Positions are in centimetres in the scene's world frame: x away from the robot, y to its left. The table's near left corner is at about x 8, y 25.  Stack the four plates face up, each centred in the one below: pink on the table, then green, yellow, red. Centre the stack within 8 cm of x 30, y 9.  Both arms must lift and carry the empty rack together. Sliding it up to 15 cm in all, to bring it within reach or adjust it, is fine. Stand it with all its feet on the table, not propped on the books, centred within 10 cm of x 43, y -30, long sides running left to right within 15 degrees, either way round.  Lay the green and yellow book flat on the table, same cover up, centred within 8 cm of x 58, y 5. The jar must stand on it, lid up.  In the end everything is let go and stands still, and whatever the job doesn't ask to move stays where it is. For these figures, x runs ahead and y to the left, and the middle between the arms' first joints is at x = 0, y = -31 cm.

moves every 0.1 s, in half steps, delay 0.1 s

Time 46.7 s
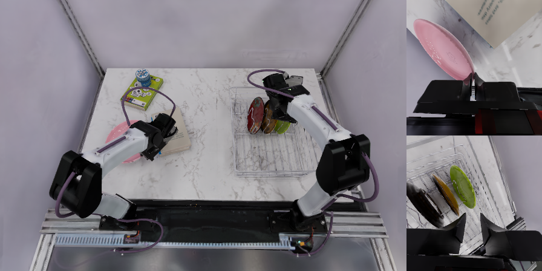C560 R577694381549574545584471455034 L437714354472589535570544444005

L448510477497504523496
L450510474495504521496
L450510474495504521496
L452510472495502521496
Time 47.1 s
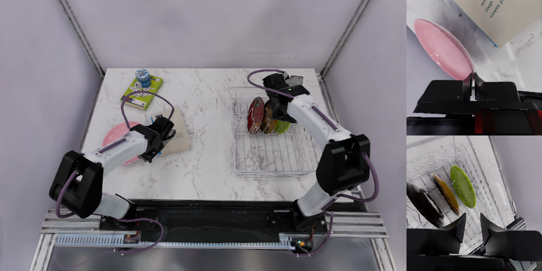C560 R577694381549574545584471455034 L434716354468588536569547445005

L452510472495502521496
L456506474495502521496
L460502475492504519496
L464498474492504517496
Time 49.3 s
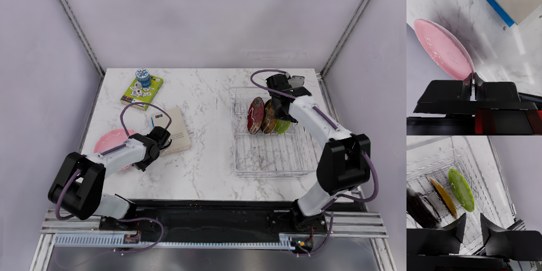C560 R581696383550574546585471455034 L426723348459585532562552441005

R518546530 L508532517506500499516
R509536519 L507516519508500499516
R502524512500498500466 L506506517506500499514
R501518508500500500466 L511510511
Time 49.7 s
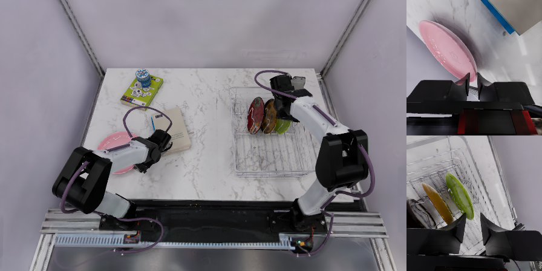C560 R584700386550573547585470456028 L425726349457584534561555443019

R503520504498500500478 L513512504
R500520502 L513512504
R500520502 L513512504499502494500
R500518502 L512510502
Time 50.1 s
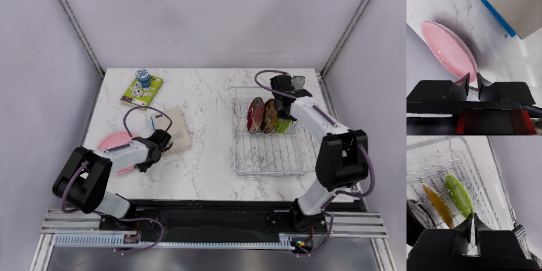C560 R584700387550573547585469457003 L426726349457583535561556444020

R500518502 L518496496
R500518500 L522482487
R504500503 L526456480501496492508
R509482505 L527430478504488485507
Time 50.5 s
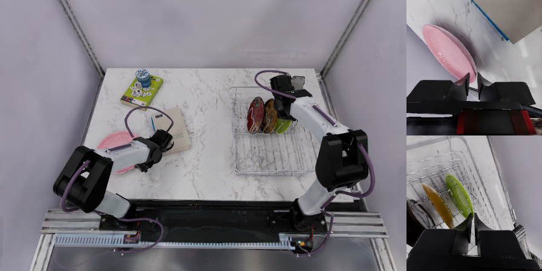C560 R584700387550572547585469457003 L427726349457583536560556443021

R515452506500502502497 L516412486515478476508
R521420507 L505410489518470469500
R529384502508504501497 L490420489518466465506
R534352498518506500497 L483424490517464463500
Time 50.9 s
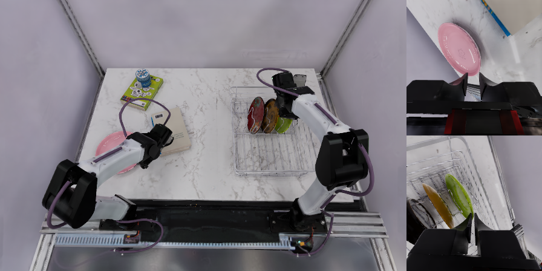C560 R585697388549574546585470458003 L429714350462583541569555453030

R535338489524506499497 L474426499517464461507
R535330475526506497497 L471422506519468461505
R533322471528506496497 L464418517521472459509
R530322470526506499497 L461416523523476459506
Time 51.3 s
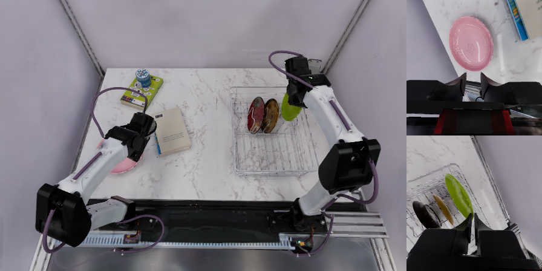C560 R589678389550570551584475452003 L423703351466584543584547474038

R489346463523504507497 L459416528524480456508
R450372454518502518497 L462414531526484456505
R419420450511498525497 L475424527525490460506
R401456451506496529497 L489430524524494465500
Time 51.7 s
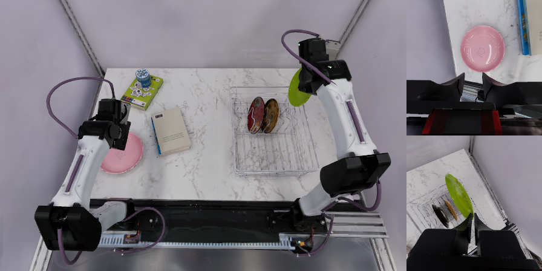C560 R588658387548565559584484449003 L412691355472583548594534496047

R401482457502498530497 L497438521522496467500
R433486465503502522497 L506454515517500474500
R434482472505504524497 L506454513517498476500
R428486477507502523497 L508454513517496474500
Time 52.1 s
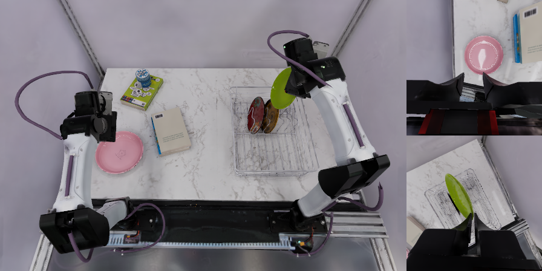C560 R574656382537571560588494452003 L408683358477581554597523506049

R412486477506500527497 L500442516520492471500
R431486483507500521497 L502452516517492476500
R431490483505500522497 L508452515519492473500
R429494483505502524497 L512454513518492471500
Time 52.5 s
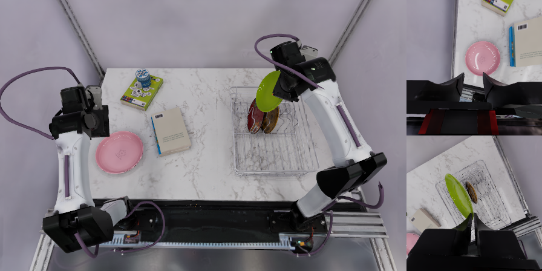C560 R563658380529574560589503454003 L406677359480579558598516512049

R415498479503498526497 L504442514520486469500
R429496483503498522497 L508450513519490475500
R431502483503498520497 L516466512513496480500
R429508485501500520497 L521482507510502485500
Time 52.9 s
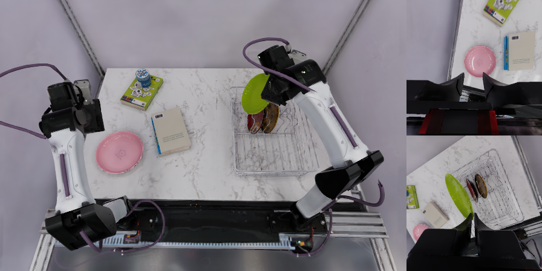C560 R552659377520577561589512456003 L404671360482577562598507520049

R415514483501498522497 L519486506508502487500
R430512487501498520497 L515484506509504489500
R428514489501498520497 L515484506507502489500
R426514492501498522497 L511484505507502491500
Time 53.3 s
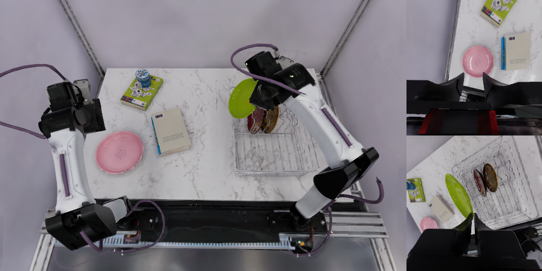C560 R541662375512579560589518459003 L405671360485577562598503520049

R410518490501496524497 L509486505505502495500
R424512492503496520497 L504494503
R425514494503496522497
R423514496503496522497
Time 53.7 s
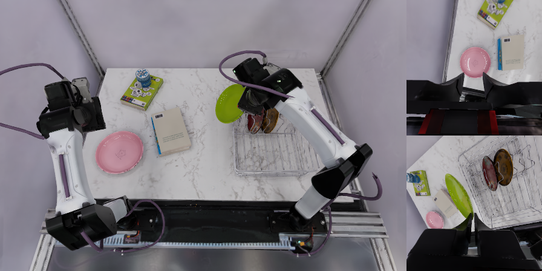C560 R531666373504581558589524461003 L406669361488576564598499520049

R410518492501496524497
R425510494503496520497
R423512494503496522497
R423516494501496522497
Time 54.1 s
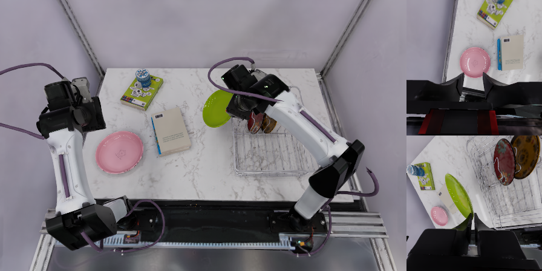C560 R521671371496582557588530464003 L406669361488575565598499519049

R408520492501494524497
R423512494501494522497
R420514492501494522497
R419512495501496524497
